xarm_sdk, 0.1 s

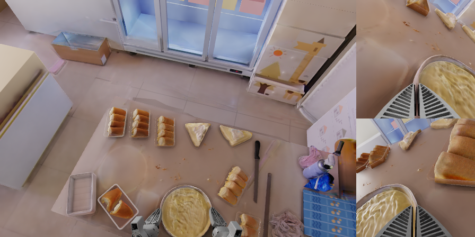R 227 -142 39, 80 29 -53, -1 -88 -48, 5. L 220 138 37, 71 -32 -63, 2 -88 47, 5. Camera 72 35 1294, 49 1 -87, 1 -100 0
right.set_servo_cartesian([227.3, -141.9, 39.1, -137.9, -44.3, -32.6])
right.set_gripper_position(34)
left.set_servo_cartesian([219.9, 137.7, 36.7, 143.1, -38.0, 26.1])
left.set_gripper_position(34)

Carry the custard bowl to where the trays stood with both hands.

right.set_servo_cartesian([223.7, -140.8, 35.1, -138.7, -44.2, -31.8])
right.set_gripper_position(0)
left.set_servo_cartesian([221.6, 138.4, 37.5, 143.0, -38.4, 26.3])
left.set_gripper_position(0)
